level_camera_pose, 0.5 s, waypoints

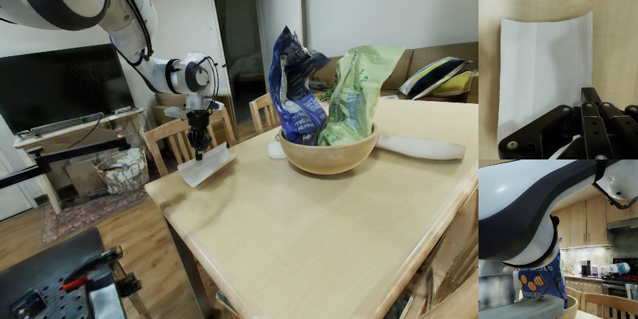R -205 332 770, -21 96 -19, -68 0 73, 1. Camera 388, -7 43 90, 99 16 0
R449583443479596481432500573001

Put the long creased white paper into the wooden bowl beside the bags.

R451558424493600495425498566000
